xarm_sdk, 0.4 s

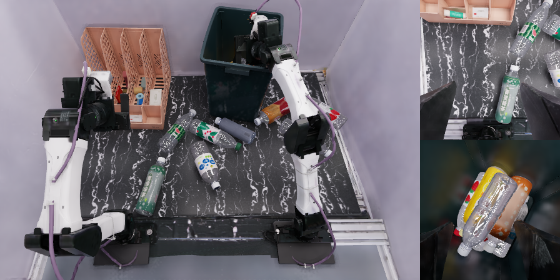R 588 -121 268, 78 31 -54, 29 -95 -12, 82. L 266 307 315, 70 1 -71, 1 -100 0, 88. Camera -178 13 947, 51 0 -86, 0 -100 0
right.set_servo_cartesian([587.7, -121.5, 268.4, -167.1, -56.1, 6.2])
right.set_gripper_position(790)
left.set_servo_cartesian([265.8, 306.9, 314.9, -180.0, -44.6, 0.7])
left.set_gripper_position(849)

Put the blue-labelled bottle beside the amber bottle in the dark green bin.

right.set_servo_cartesian([597.2, -114.2, 323.6, -169.6, -67.1, 11.8])
right.set_gripper_position(792)
left.set_servo_cartesian([265.9, 306.8, 315.0, -180.0, -44.6, 0.7])
left.set_gripper_position(850)
